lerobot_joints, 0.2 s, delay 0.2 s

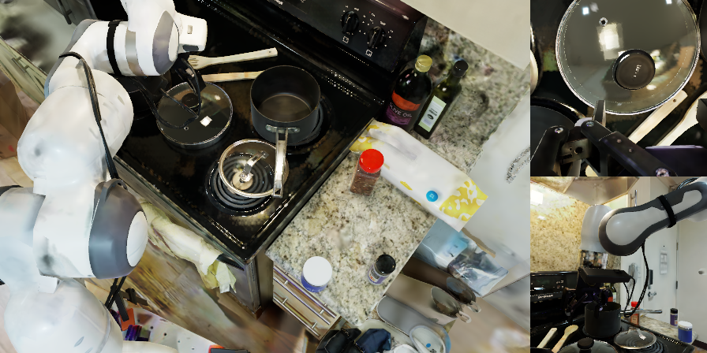R joints 21 13 -3 -103 -4 124 45, 631 196 136, 17 -1 -99, 39 92 5, 84. Camera 77 -267 1003, 40 19 -89, 40 -92 -1
{"j1.pos": 20.8, "j2.pos": 12.6, "j3.pos": -2.5, "j4.pos": -102.5, "j5.pos": -4.0, "j6.pos": 124.3, "j7.pos": 45.1, "grip.pos": 96}

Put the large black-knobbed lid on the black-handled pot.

{"j1.pos": 21.4, "j2.pos": 10.2, "j3.pos": -2.2, "j4.pos": -108.4, "j5.pos": -7.0, "j6.pos": 128.4, "j7.pos": 42.6, "grip.pos": 95}
